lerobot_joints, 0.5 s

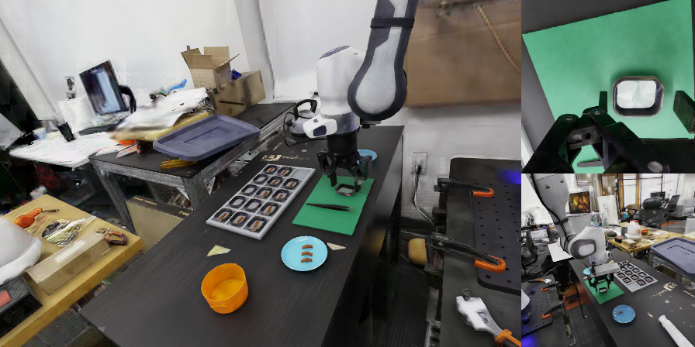R joints -31 21 15 -147 -25 167 -73, 424 -87 25, 0 0 -100, -98 20 0, 65. Camera 225 530 450, 54 -70 -47, -84 -50 -22
{"j1.pos": -31.3, "j2.pos": 21.5, "j3.pos": 14.6, "j4.pos": -147.0, "j5.pos": -25.0, "j6.pos": 167.1, "j7.pos": -72.8, "grip.pos": 74}

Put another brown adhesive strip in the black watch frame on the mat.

{"j1.pos": -37.6, "j2.pos": 13.7, "j3.pos": 18.1, "j4.pos": -147.6, "j5.pos": -12.5, "j6.pos": 160.6, "j7.pos": -68.6, "grip.pos": 29}
